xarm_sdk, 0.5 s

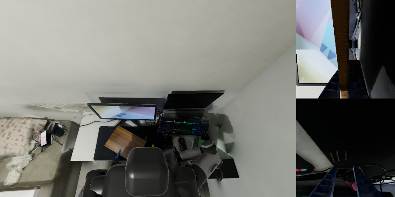R 254 -224 47, 47 -11 -88, 21 98 0, 32. L 204 202 83, 95 -31 -1, 0 0 -100, 11. Camera 76 -38 1239, 48 -1 -87, -2 -100 0
right.set_servo_cartesian([253.6, -223.5, 47.0, -179.7, 28.9, 167.9])
right.set_gripper_position(271)
left.set_servo_cartesian([204.1, 201.8, 82.8, -90.3, 0.0, -108.3])
left.set_gripper_position(92)

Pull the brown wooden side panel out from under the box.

right.set_servo_cartesian([267.5, -169.3, 93.5, -180.5, 21.5, 165.6])
right.set_gripper_position(380)
left.set_servo_cartesian([204.2, 201.7, 82.9, -90.3, 0.0, -108.3])
left.set_gripper_position(0)
